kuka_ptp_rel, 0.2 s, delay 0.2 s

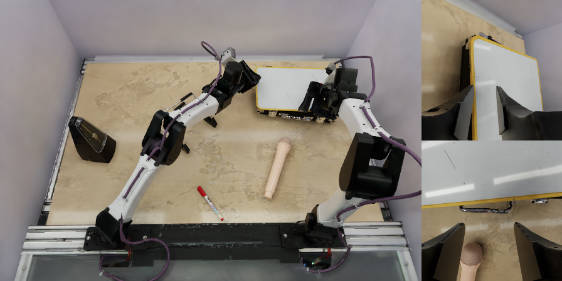R joints -10 95 68 -25 -12 8, 408 -342 117, 62 9 -78, -16 -96 -24, 64. L joints -38 153 130 4 -6 -55, 567 -157 103, 80 -50 -33, -9 -64 76, 30. Camera -172 12 959, 48 0 -88, -1 -100 0

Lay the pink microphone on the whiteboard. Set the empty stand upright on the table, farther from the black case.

R: PTP_REL {A1 3.52, A2 -2.76, A3 -2.91, A4 -0.75, A5 3.95, A6 2.25}
R: GRIP(63.9)
L: PTP_REL {A1 -0.49, A2 -5.16, A3 -4.25, A4 -4.88, A5 -3.36, A6 -1.09}
L: GRIP(46.2)
